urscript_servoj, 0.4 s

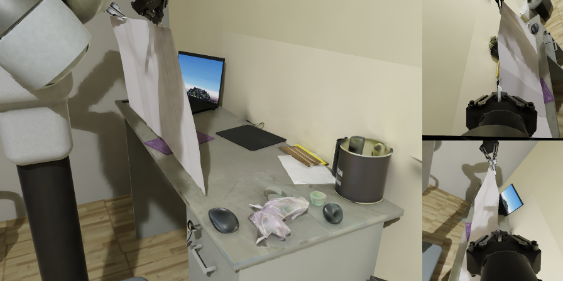R joints 80 7 -73 134 65 -32 -50, 313 -43 450, 32 76 -56, 83 6 56, 9. L joints 105 -26 -133 -132 -31 19 87, 286 311 450, 68 -45 -57, -67 -6 -74, 9. Camera 57 -1000 516, 36 86 -37, 92 -39 -1
servoj([1.3979, 0.1281, -1.2728, 2.3463, 1.1268, -0.5511, -0.8752]) # right
rq_move(229) # right
servoj([1.8354, -0.4459, -2.3161, -2.3037, -0.5483, 0.3253, 1.5147]) # left
rq_move(229) # left

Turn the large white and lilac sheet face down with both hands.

servoj([1.4095, 0.1067, -1.2631, 2.3700, 1.1322, -0.5605, -0.8756]) # right
rq_move(255) # right
servoj([1.8643, -0.4815, -2.3611, -2.3305, -0.5677, 0.3004, 1.5078]) # left
rq_move(255) # left
